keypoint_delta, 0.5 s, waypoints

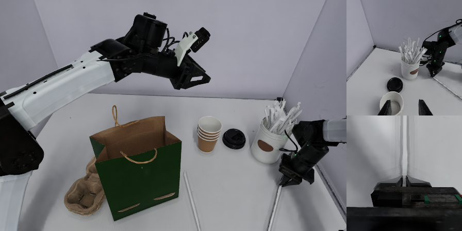R 394 654 410, -21 98 -4, -85 -16 51, 4. L 90 304 514, 90 36 24, 26 0 -97, 31. Camera 676, 2 66 75, 100 -3 0

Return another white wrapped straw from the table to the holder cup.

R437332397539480625543481611 L500500500501500496499500505
